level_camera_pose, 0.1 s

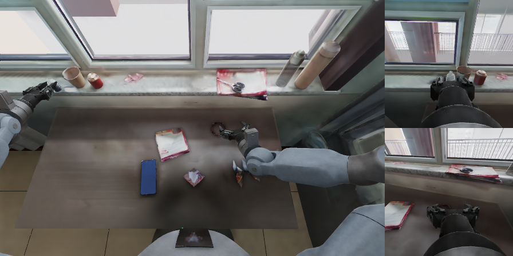R 177 819 407, -20 57 79, 97 0 25, 100. L -623 656 528, 2 39 92, 100 0 -2, 37. Camera 906, 0 91 43, 100 1 0
R544705352480557579597500525100 L344664382502539592600500498037

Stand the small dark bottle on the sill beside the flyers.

R547702353480557580597500525095 L351662378503538592600500497030
